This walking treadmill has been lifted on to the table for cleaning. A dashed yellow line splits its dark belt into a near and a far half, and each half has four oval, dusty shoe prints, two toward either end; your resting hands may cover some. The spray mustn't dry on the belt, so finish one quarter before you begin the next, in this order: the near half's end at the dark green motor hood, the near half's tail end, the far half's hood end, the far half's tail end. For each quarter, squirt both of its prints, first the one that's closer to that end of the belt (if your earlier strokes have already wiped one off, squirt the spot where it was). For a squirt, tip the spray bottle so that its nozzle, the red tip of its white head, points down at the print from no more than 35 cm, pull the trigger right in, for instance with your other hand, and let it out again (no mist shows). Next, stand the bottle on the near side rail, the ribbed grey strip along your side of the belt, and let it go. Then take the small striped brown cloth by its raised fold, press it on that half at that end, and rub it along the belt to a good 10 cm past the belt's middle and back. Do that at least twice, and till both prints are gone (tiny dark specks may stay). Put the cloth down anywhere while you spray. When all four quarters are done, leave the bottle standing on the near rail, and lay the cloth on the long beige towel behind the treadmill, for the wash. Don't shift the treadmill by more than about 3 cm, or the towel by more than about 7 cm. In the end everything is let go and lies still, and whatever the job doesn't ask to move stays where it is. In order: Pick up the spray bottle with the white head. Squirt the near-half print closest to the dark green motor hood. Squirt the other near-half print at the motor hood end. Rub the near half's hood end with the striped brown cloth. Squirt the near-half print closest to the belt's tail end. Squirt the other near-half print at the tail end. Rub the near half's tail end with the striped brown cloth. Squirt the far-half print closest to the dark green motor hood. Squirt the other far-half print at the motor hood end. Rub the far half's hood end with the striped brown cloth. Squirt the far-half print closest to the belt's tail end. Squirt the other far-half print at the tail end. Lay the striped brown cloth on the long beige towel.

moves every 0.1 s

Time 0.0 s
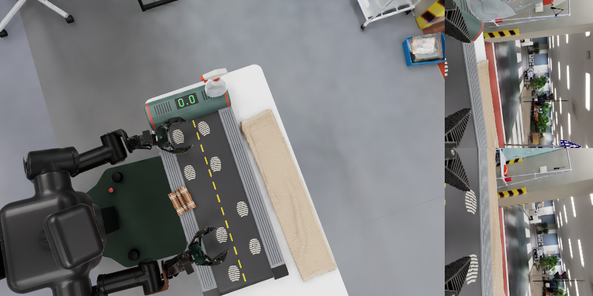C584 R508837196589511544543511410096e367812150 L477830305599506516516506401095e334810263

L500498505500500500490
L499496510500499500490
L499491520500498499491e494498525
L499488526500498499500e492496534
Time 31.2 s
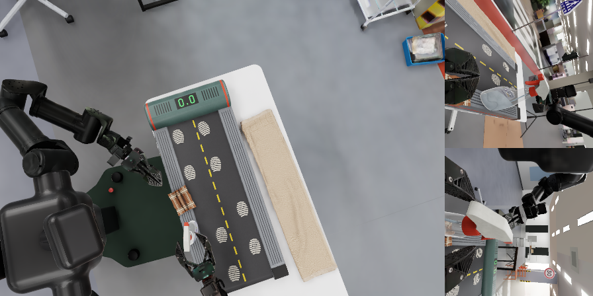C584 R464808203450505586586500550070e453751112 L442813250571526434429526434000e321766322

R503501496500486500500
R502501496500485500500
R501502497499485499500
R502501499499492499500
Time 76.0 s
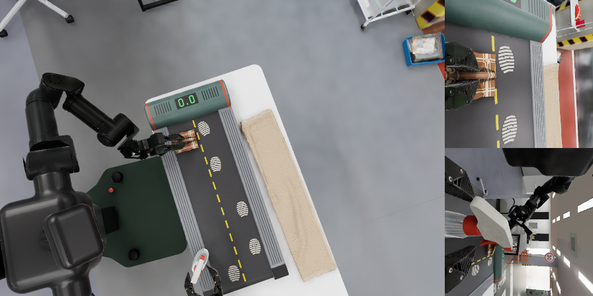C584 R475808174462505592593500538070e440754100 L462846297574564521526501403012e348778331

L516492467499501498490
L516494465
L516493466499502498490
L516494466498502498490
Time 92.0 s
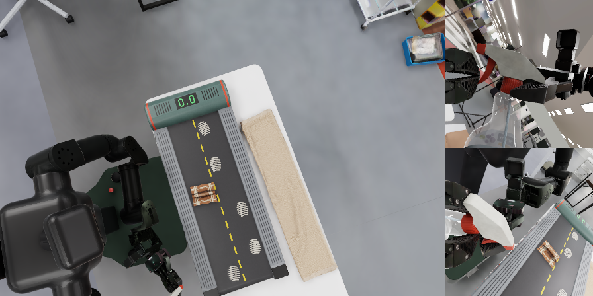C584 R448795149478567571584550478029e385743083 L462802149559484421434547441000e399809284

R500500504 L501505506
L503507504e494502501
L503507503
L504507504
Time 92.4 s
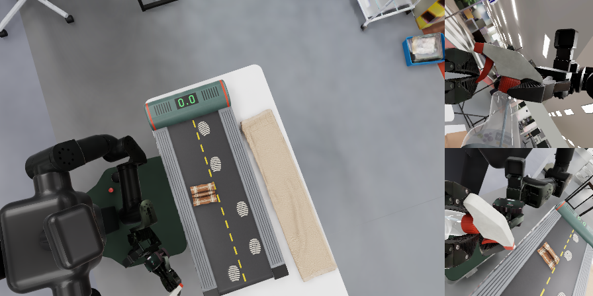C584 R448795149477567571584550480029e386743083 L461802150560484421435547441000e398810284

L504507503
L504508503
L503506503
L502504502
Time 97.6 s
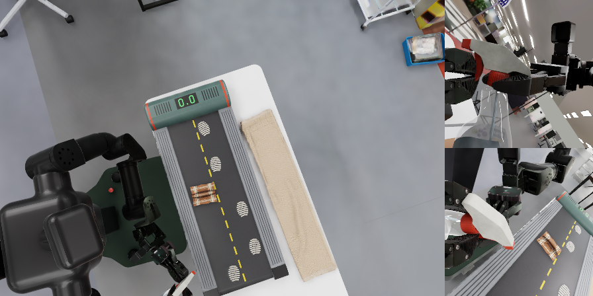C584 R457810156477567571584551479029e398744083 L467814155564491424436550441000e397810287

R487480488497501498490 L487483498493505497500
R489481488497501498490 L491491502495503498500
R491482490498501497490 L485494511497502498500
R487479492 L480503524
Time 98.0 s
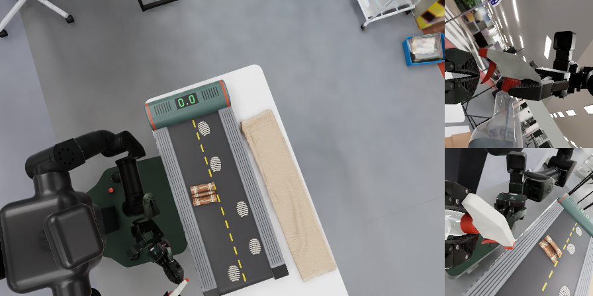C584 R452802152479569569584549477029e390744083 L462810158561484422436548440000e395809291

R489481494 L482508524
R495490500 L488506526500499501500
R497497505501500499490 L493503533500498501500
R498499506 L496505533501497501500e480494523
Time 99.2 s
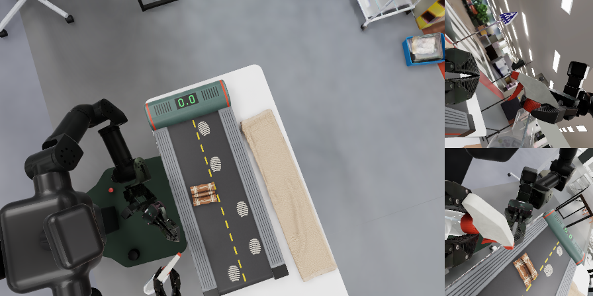C584 R447801177478560577590543492029e394746083 L460812198570486430442546433000e379797318

R494503534505496497490e515506501 L505503536501496502500e482487516
R494502535506496497490 L505502536500496502500
R494503536506495497490 L505501537500496501500
R492503534505495498490 L505503536500496501500
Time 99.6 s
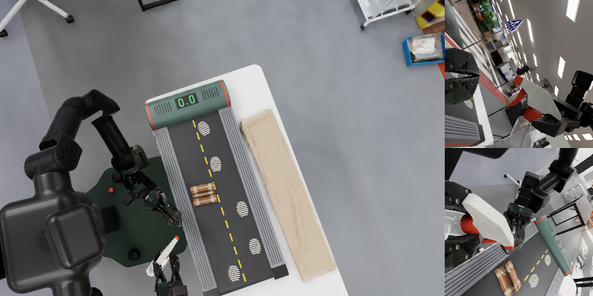C584 R446802191477555580592539500029e402747083 L462812212573487433444544430000e373791325

R493503534505496498490 L504503536500496501500
R494503535506496498490 L505504538501495501500
R493503533506496498490 L505504537501495501500
R493503533505496498490 L505503536501496501500
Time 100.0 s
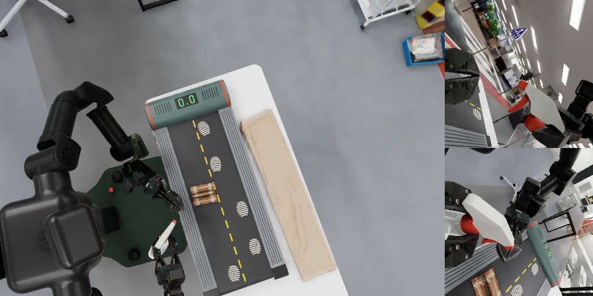C584 R444803206475549584593535508029e414745085 L463812227577488438448543427000e369784330

R494502534505496498490 L505503538501496501500
R494502533505496498490 L505503537501496501500
R495503533505496498490 L505503537500496501500
R494502534505496498490 L505503538500496501500e488487506
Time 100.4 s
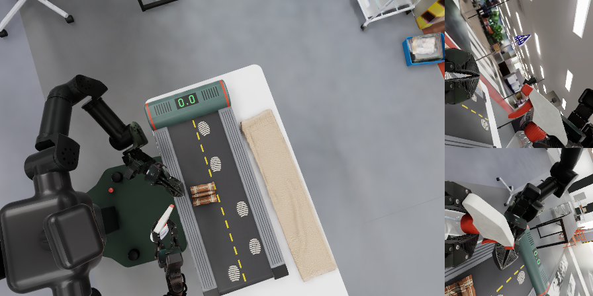C584 R443804218473544585594531514029e427743090 L465812239580488441450543424000e366779333

R495502533505496498490 L505504537501495502500e488488506
R495502533505496498490 L504504537501495502500
R496502534505497497490 L504503538501496501500
R495501533505497497490 L505504538501496501500
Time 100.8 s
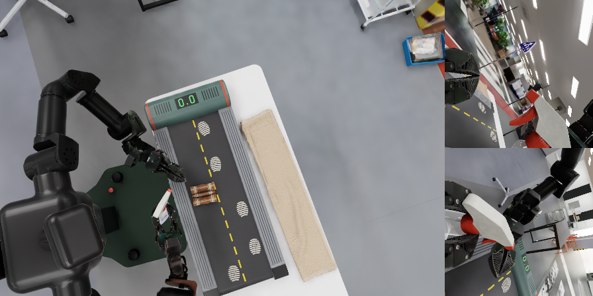C584 R442804234470539587594525521029e443743101 L467813255583490446454542422000e362773336

R496500534505496497490e532500530 L505504537501496501500
R497500535506496497490e531501534 L504503538501496501500
R497500533505496497490 L504503537501496501500
R497501533505496498490 L504504537501496501500
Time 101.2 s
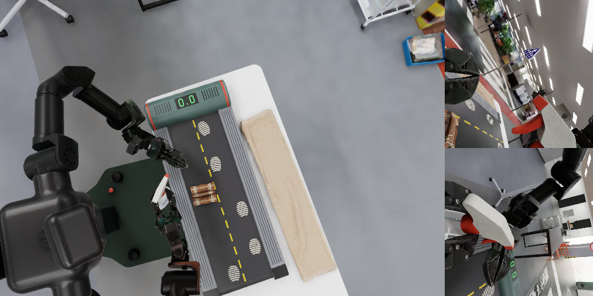C584 R440805248467533588594519528029e455744114 L468813270586491450458541419000e361768338

R497498536506496497490 L504504538500496502500
R498499535505497497490 L504504538501495502500
R498498535505497497490 L504503537501495501500
R498497536506497497490 L504502538500496501500
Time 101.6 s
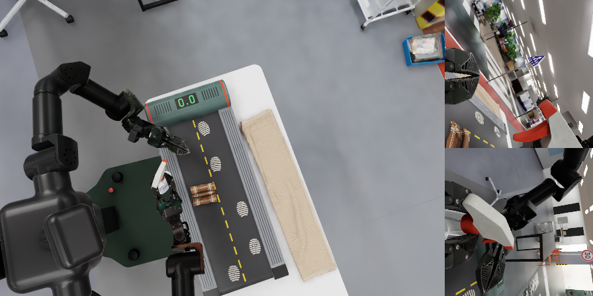C584 R440805261464529589593514533029e462748125 L470813282589492455461540417000e360766339

R498497534506497497490 L503503537501496501500
R498497534506497497490 L504503538501496501500
R499496536506497497490 L504503538501496501500
R499496535506497497490 L504503538501496501500
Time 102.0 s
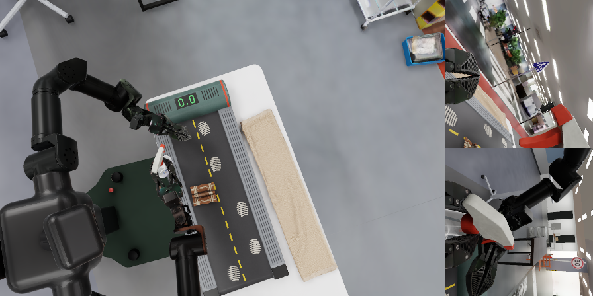C584 R439804277461523589592507539029e466753140 L471815298591493460465539415000e360764339

R499498532505497497490 L504501538501496501500
R499500529504497498490 L504501536501496501500
R499500524504498498490 L503501532501496501500
R500499518504499498490 L502501524501497500500
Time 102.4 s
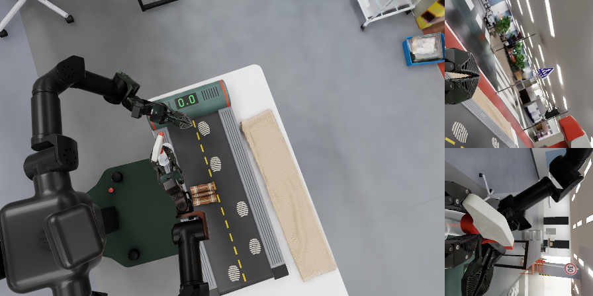C584 R438805288458520589591502542029e467757151 L473815311593495464469539413000e360764339

R500502511 L502501519
R500504506 L503501517500498501500
R500505503 L502500515
R500504503 L501500512
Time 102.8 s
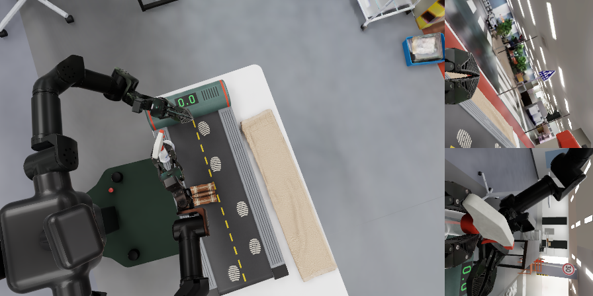C584 R439807290458519589591501543029e467760154 L473815317594495465470539413000e360764339

R499503502 L501501511501498500500
R499503501 L501501510
R499504501 L501501508
R499504501 L501501507
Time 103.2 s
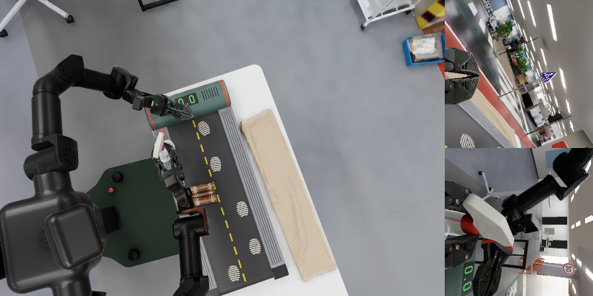C584 R439809290458519589591501542029e467762155 L474815320594495467471539413000e360764339

R499499499508496503540 L501501504
R500496497514493507540 L501500503
R504501498508497505538 L501500502
R503504500501500502520 L501500502
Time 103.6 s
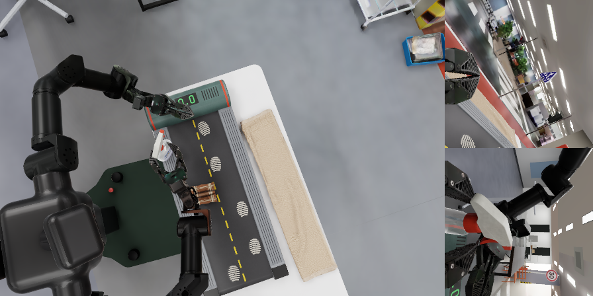C584 R438808290452505587588501548067e464769156 L474815320594495467471539413000e360764339

R500499501501500500507 L501500502
L501500502
hold
hold
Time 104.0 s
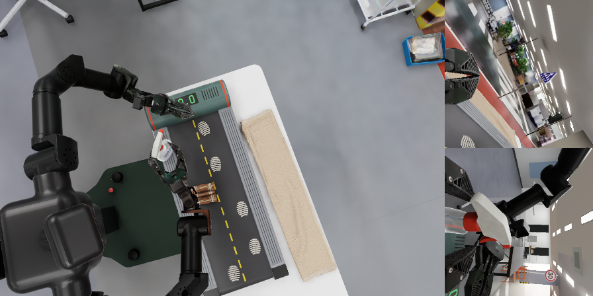C584 R438808290452505588588500548070e464770156 L474815321594495467471539413000e360764339

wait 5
R503500495
R506499490
R511499481
R513498475
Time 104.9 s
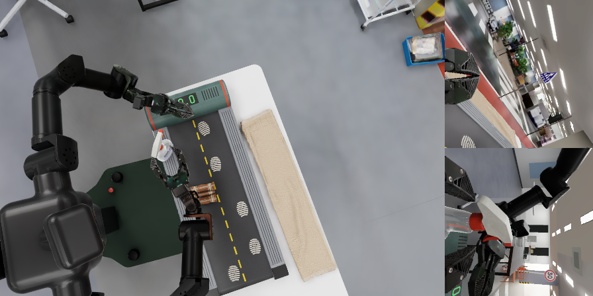C584 R441808284452505588588500548070e464769152 L474815321594495467471539413000e360764339

R517499471499500500490
R517498470499500500490
R517500473498503501492
R515503477496506502500
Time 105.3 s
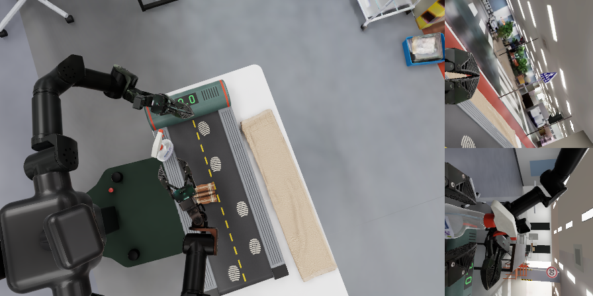C584 R448808273455506589589502545061e464765142 L474815321594495467471539413000e360764339

R511508482493509503500
R510511485491512504500
R507512487489513505500
R506512488489514506500
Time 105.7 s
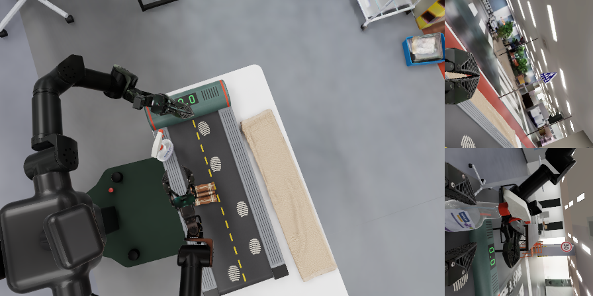C584 R454813268472517594596513526061e462761132 L474815321594495467471539413000e360764339

R505510489489514505500
R506511489489514505500
R506509489489514505500
R506511489489514506500
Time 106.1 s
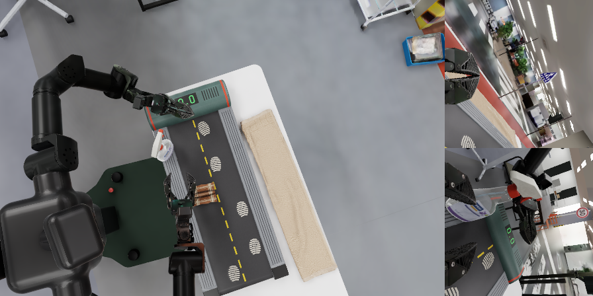C584 R458818263492531595597523501061e461757126 L474815321594495467471539413000e360764339

R506510489490513505500
R506510489489514505500
R506509489489514505500
R506508490490513505500
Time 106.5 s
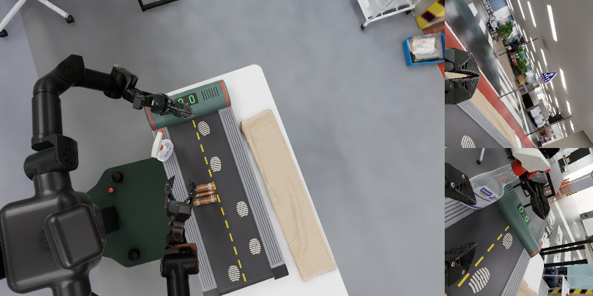C584 R462823258509547588593529476061e460754124 L474815321594495467471539413000e360764339

R508508491489514505500
R508508491489514505500
R506505492490513505500
R507507491490514505500
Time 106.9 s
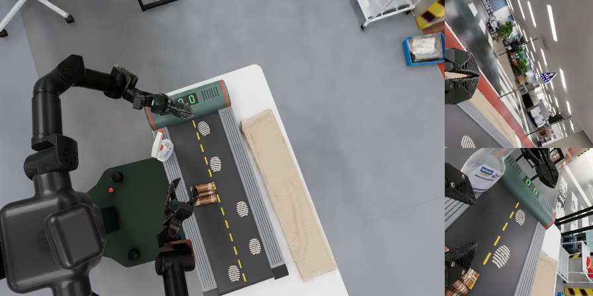C584 R466828253523562575582530451061e462752126 L474815321594495467471539413000e360764339

R507506492490514504500
R507506493490514505500
R507505493490514505500
R509504493490514505500
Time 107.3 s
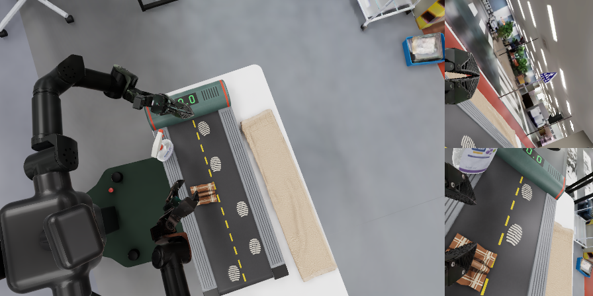C584 R469832249532575558566526430061e464752132 L474815321594495467471539413000e360764339

R510505492490514505500
R511505492489514504500
R511505492489514504500
R511504494490514504500
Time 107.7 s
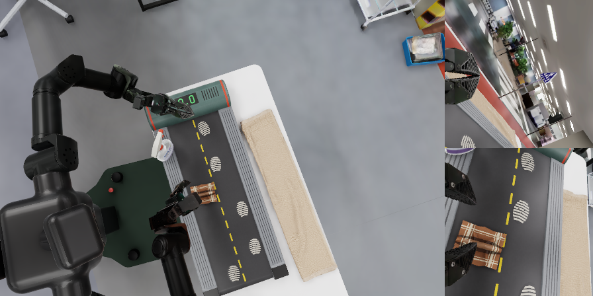C584 R473835244536586536548516414061e467752140 L474815321594495467471539413000e360764339

R511504493491514504500
R509503494492513504500
R507503496494509503500e503494516
R506502497495507502500e503492514
